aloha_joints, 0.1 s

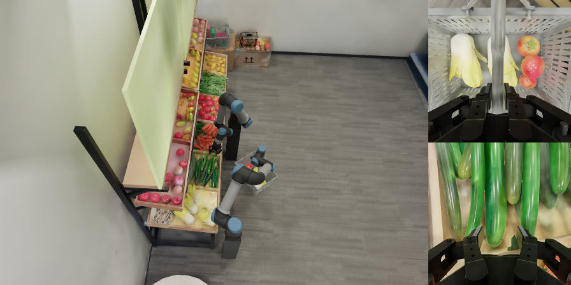R joints -137 -64 147 -204 -84 -38, 218 -180 310, 30 43 -85, 95 -19 24, 47. L joints 61 -41 78 -127 -90 203, -238 -105 276, 0 0 -100, 61 -79 0, 17. Camera 146 1296 2679, 2 -56 -83, -100 -5 1
[1.068, -0.721, 1.364, -2.211, -1.570, 3.550, 0.20, -2.394, -1.116, 2.564, -3.553, -1.462, -0.655, 0.56]

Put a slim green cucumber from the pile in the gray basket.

[1.068, -0.721, 1.364, -2.211, -1.570, 3.550, 0.00, -2.384, -1.054, 2.540, -3.594, -1.468, -0.647, 0.55]
